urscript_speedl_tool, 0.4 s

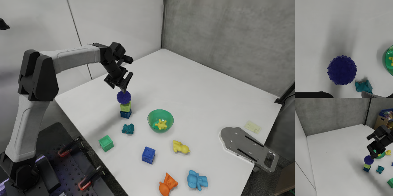R -149 507 600, 22 91 35, 85 0 -53, 74. Camera 741, 1 69 73, 100 -1 0

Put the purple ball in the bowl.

speedl(in_tool([0.009, -0.001, 0.071, 0.01, 0.00, 0.00]), a=5)
rq_move(1)
